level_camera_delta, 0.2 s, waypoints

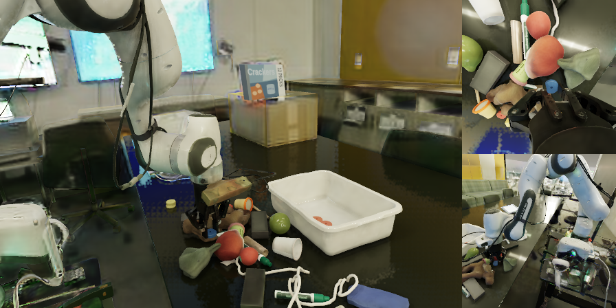R -91 473 780, -3 100 7, -79 2 -61, 34. Camera 528, -2 30 95, 100 7 0

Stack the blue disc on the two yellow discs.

R498452492498501501466
